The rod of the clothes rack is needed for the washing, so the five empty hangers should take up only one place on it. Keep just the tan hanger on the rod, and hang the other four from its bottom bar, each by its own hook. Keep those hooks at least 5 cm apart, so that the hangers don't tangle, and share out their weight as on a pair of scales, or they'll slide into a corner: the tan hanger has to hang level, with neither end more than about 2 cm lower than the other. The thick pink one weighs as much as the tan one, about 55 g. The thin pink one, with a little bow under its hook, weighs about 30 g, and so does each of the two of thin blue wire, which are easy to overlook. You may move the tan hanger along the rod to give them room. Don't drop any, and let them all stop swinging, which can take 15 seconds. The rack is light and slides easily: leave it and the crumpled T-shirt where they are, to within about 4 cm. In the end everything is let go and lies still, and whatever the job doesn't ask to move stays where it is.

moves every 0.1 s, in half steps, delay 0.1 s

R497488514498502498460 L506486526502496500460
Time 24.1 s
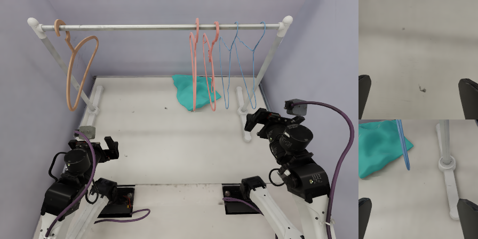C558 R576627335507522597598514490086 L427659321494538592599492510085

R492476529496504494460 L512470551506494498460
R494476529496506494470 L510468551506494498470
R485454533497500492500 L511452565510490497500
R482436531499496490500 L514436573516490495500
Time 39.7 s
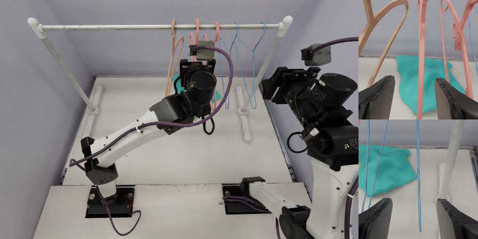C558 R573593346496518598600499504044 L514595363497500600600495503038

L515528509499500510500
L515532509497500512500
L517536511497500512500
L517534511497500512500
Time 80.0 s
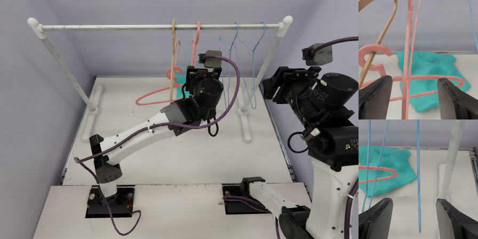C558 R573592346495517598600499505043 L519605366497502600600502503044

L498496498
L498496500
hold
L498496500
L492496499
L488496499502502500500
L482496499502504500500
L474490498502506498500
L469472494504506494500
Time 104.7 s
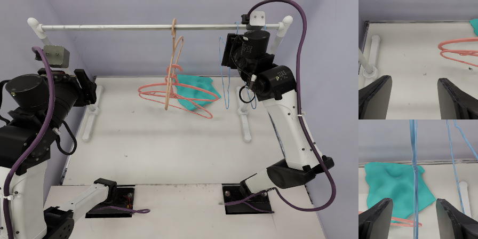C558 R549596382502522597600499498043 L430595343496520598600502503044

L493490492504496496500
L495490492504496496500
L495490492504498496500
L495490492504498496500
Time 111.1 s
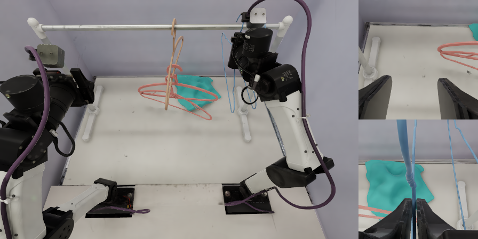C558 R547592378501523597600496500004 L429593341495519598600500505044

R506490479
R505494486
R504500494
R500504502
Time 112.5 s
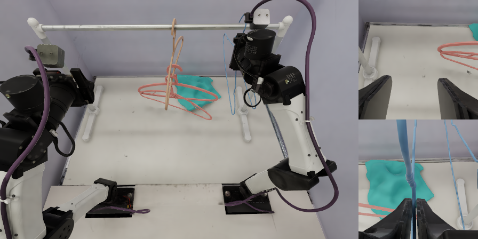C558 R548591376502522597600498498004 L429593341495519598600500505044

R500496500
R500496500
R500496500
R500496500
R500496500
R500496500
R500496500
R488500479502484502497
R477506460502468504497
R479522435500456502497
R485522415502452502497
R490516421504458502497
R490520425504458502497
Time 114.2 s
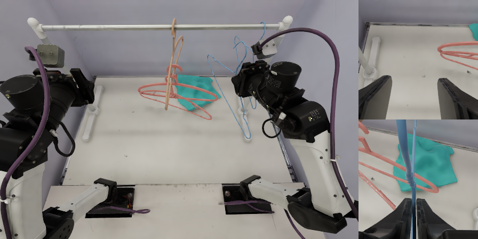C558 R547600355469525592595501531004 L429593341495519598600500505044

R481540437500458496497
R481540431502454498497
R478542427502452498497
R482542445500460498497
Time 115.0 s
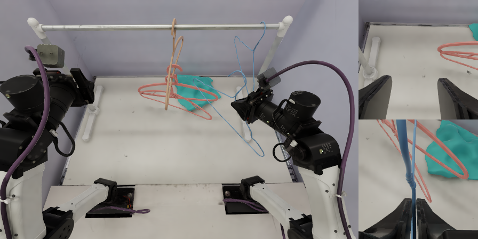C558 R546611337441524577580501560004 L429593341495519598600500505044

R439544485514450501497
R426546504516450501497
R439536511512462501497
R437532521512466503497
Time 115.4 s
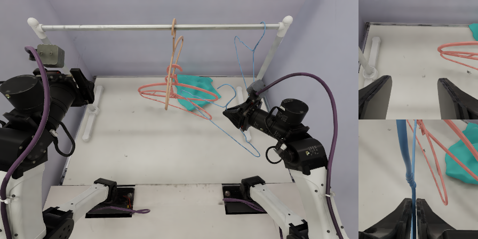C558 R540620335427522565567499575004 L429593341495519598600500505044

R436528531512470503497
R431540540510468503497
R426544548506470502497
R428542554506472504497
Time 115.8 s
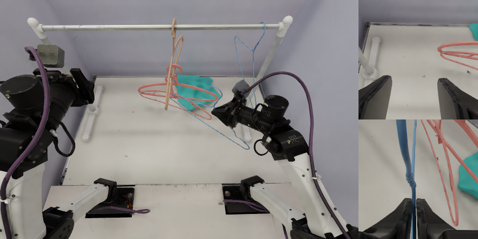C558 R531626340419521556556498583004 L429593341495519598600500505044

R430534552508474503497
R432534549508476503497
R437526541508478503497
R445524534508478503497
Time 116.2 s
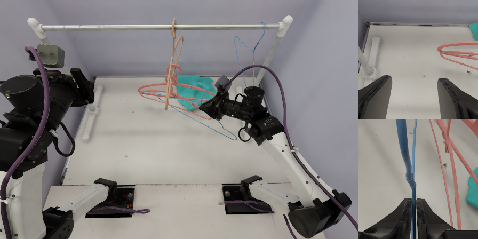C558 R521634350415522547549500587004 L429593341495519598600500505044

R454522528506482504497
R467510515506484504497
R471504508506486504497
R474502504504486502497
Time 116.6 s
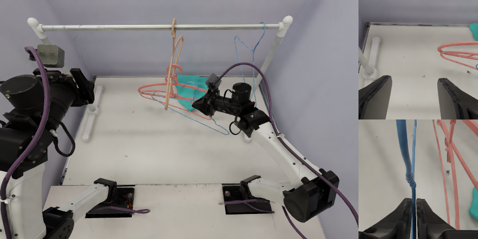C558 R516638356412522543544501590004 L429593341495519598600500505044

R474504504504488502497
R476504504504488502497
R478498502504490502497
R480496504504490502497
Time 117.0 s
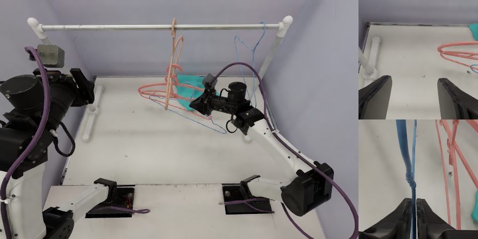C558 R513641358412523541542502591004 L429593341495519598600500505044

R478496504504490502497
R480496504504490502497
R484494497504490502497
R488490495506490502497
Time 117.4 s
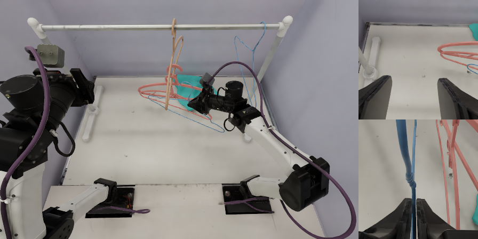C558 R512643360411523540542503591004 L429593341495519598600500505044

R489488491506490502497
R491486491506490502497
R491488491506492502497
R491488491506492502497
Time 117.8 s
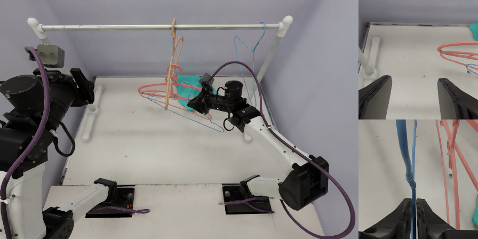C558 R511642360411523539541502591004 L429593341495519598600500505044

R491492493504492502497
R494492494502494502497
R498494498
hold
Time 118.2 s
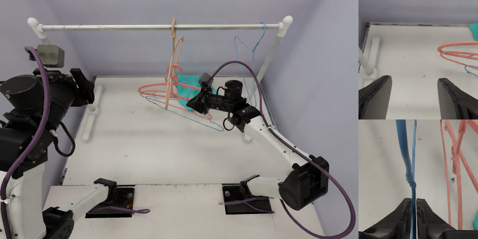C558 R510641359410522537538501593004 L429593341495519598600500505044

hold
R502504502
R502504502
R502504502
R502504502
R502504502
R502504502
hold
R502504502
R493502513
R482502523
R472502526
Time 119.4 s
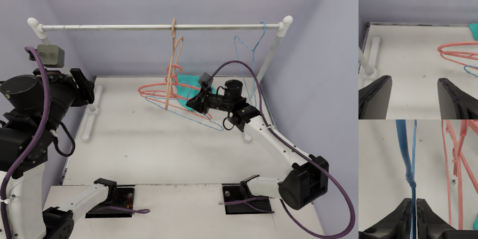C558 R510641359409522536537501593004 L429593341495519598600500505044

R464494527502502502497
R459488519506502502497
R457484517506502504497
R461490519506504504497
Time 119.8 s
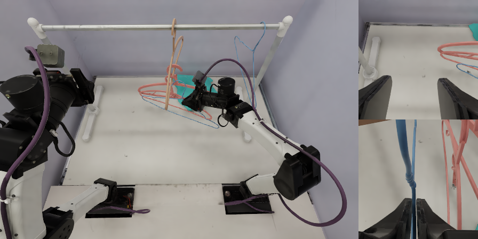C558 R504643363409522535536501593004 L429593341495519598600500505044

R467496519504504504497
R475498516502504504497
R481498512
R485496509500504502497
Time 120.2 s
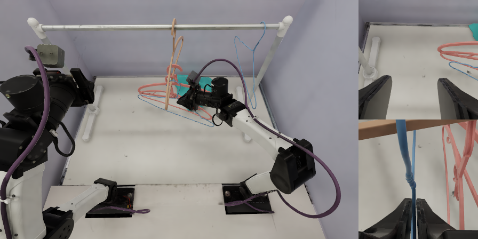C558 R500645365409522534535500594004 L429593341495519598600500505044

R486496505
R486502505
R486504505498504502497
R486504505
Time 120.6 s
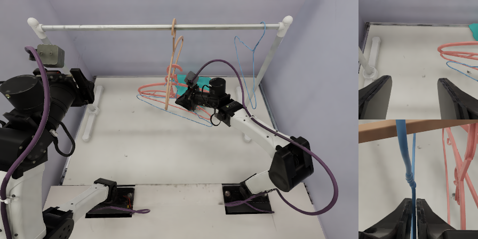C558 R498646365409522535535499594004 L429593341495519598600500505044

R490502503
R494500502
hold
hold
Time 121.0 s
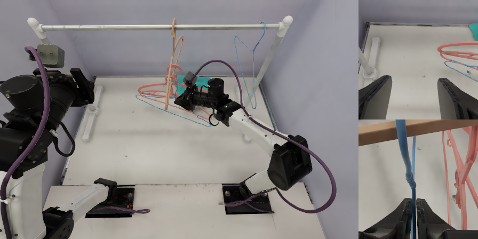C558 R497647366409521535535499594004 L429593341495519598600500505044

hold
hold
hold
hold
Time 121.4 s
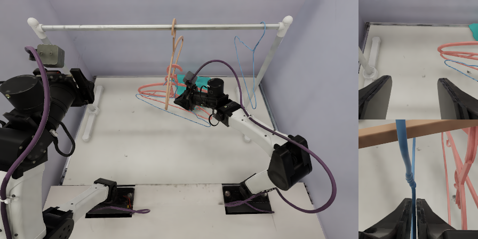C558 R497646366409521536537500593004 L429593341495519598600500505044

hold
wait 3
R496506500
R492512503502500502497
R490524503
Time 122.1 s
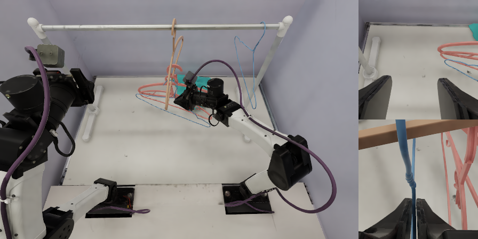C558 R497646366409521536537500593004 L429593341495519598600500505044

R490538503
R494548500498500498497
R496550498
R498540498
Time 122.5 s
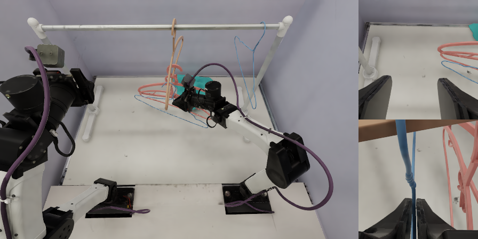C558 R495650366409520536537500593004 L429593341495519598600500505044

R500532498
R502526498498500498497
R502526498
R502528500
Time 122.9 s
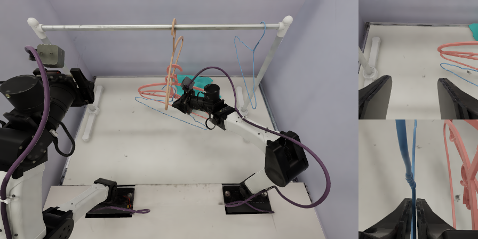C558 R495653366409520536537500593004 L429593341495519598600500505044

R504530502
R504528506
R505524510
R507522511
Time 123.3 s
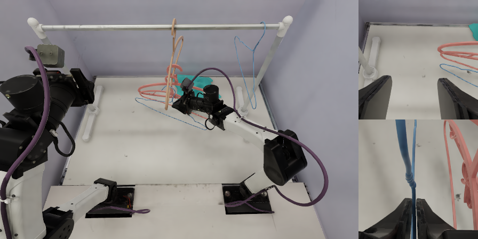C558 R494655367409520536537500593004 L429593341495519598600500505044

R507520511
R507518511
R509516515
R509512513
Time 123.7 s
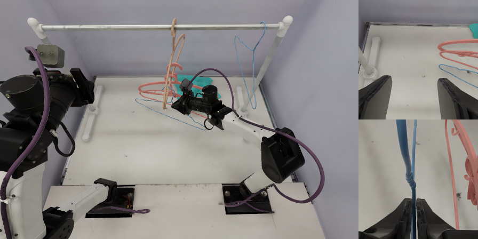C558 R494658368409521536537500593004 L429593341495519598600500505044

R509510509
R506506504
R506502502
R506502502
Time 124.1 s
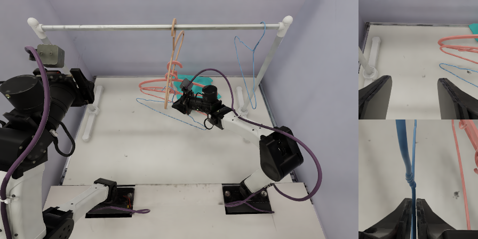C558 R494659369409521537538501593004 L429593341495519598600500505044

R506502502
R506502502
R504502502
hold
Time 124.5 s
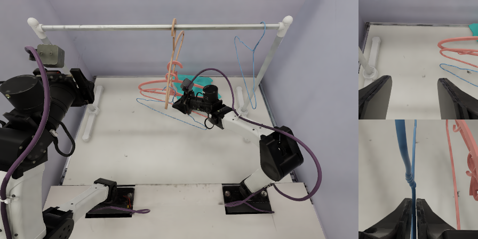C558 R495659369409521536537501593004 L429593341495519598600500505044

hold
hold
hold
hold
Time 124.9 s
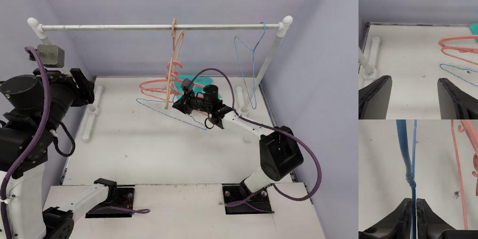C558 R495659369409521535536501593004 L429593341495519598600500505044

hold
hold
hold
hold
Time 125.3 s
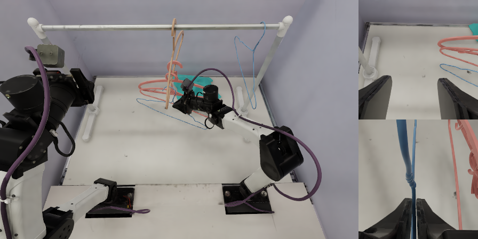C558 R495659369409521535536501593004 L429593341495519598600500505044

hold
hold
hold
hold
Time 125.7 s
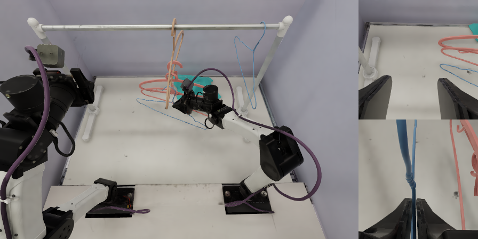C558 R495659369409521535536501593004 L429593341495519598600500505044

hold
hold
hold
hold
hold
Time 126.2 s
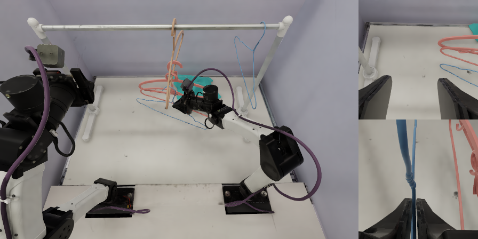C558 R495659369409521535536501593004 L429593341495519598600500505044

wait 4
R500500500498500498514
R502500498498500498514
R504500498496500498525
R504502498496500498514
R506490498496500498509
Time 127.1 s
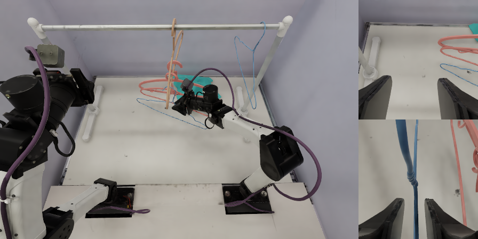C558 R495660369409523535536502593024 L429593341495519598600500505044

R508478499
R512456495498498500500
R517440491
R527422488504498504500
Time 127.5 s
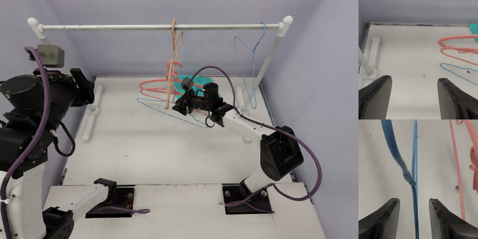C558 R496659370410526535537504593029 L429593341495519598600500505044

R539408485508500505500
R559412479507510508515
R572424476504516506515
R592426475505528508510
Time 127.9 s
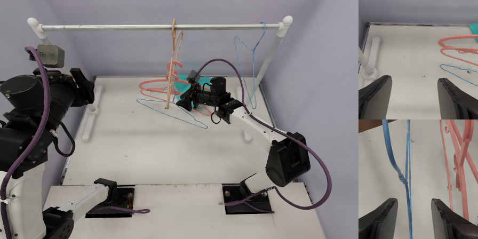C558 R502648370411523538540503592038 L429593341495519598600500505044

R610434475501538508500
R615436483499548508500
R612432493499552510500
R602432502499552510500
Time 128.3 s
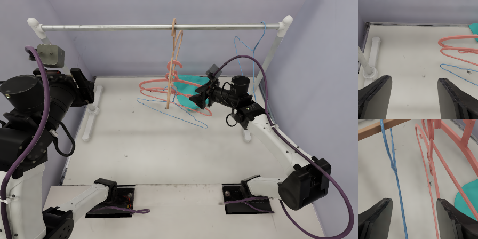C558 R518633367417516554554499584044 L429593341495519598600500505044

R599438506499554510500
R595432511501554510500
R595416511505556510500
R597404512509554511500
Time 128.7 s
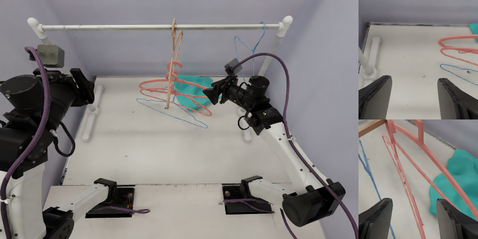C558 R532624368432513572573499569044 L429593341495519598600500505044

R599402512513554511500
R601408514513554511500
R600412516513554511500
R604412520517554513500
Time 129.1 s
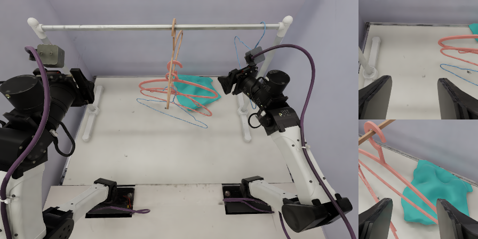C558 R545609370451505587587497549044 L429593341495519598600500505044

R608412524521554512500
R601436530519548511500
R587452533517542511500
R569466535515534509500
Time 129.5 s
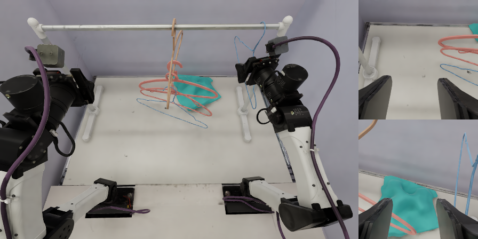C558 R559599374473497596596497527044 L429593341495519598600500505044

R554470530515526509500
R544474525513520507500
R535474517513516507500
R529478514511514507500
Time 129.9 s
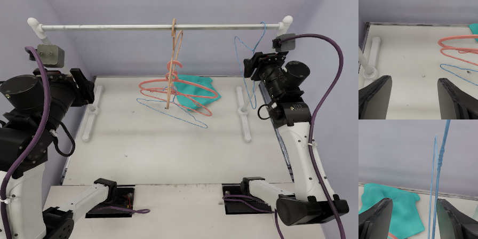C558 R567599379484496599599497516044 L429593341495519598600500505044

R523482512511512507500
R521484512510510505500
R521486512510510505500
R521492514508510505500
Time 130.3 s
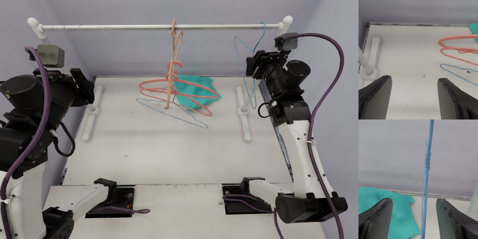C558 R570599380488494599599497512044 L429593341495519598600500505044

R519494513506510506500
R515496509506508506500
R510496505506506506500
R510492503506506506500
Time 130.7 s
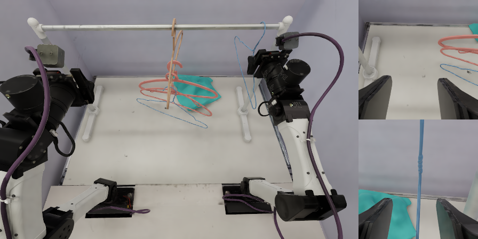C558 R571599382490494599599497510044 L429593341495519598600500505044

R508494503504506506500
R508496503504506506500
R508498501504504504500
R504500502
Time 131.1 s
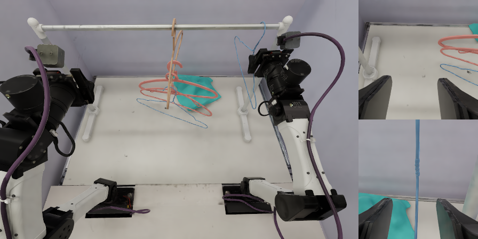C558 R572598382491492599600498509044 L429593341495519598600500505044

hold
hold
hold
hold
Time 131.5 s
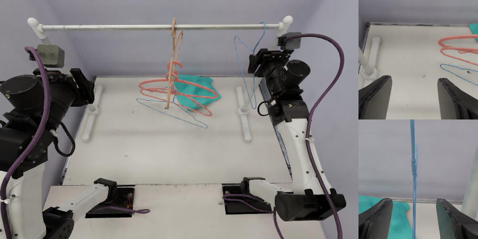C558 R572598382492491599600499507044 L429593341495519598600500505044

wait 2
R499502510502500500500
R498504524504500500500
R495514537
R494528549
R492542551498500500500
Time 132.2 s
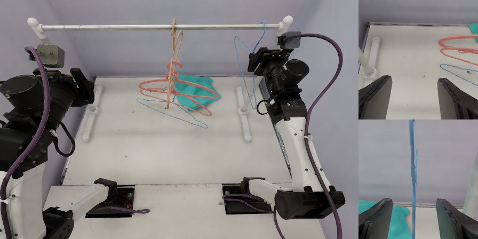C558 R572598385493489599600499507044 L429593341495519598600500505044

R494546549496500500500
R495528533498500500490
R493512519500500500490
R493500509502500500493
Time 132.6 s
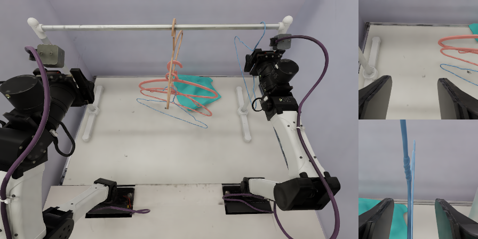C558 R573605391494491599600499506038 L429593341495519598600500505044

R492498505
R492500505
R492502505
R492504505498498500490
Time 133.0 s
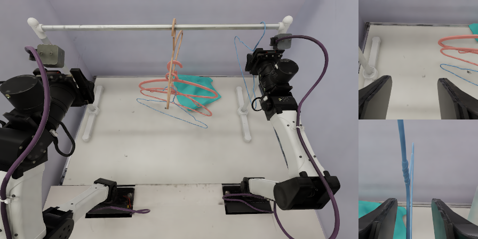C558 R573604391494490599600499506034 L429593341495519598600500505044

R494504504498498500490
R496502502498500500492
hold
hold
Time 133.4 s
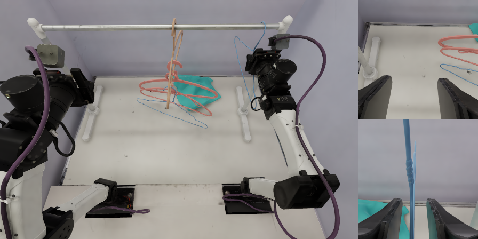C558 R572605392494491599600499506024 L429593341495519598600500505044

hold
R502502498498500500476
R502508498494500498476
R502494498496500498486
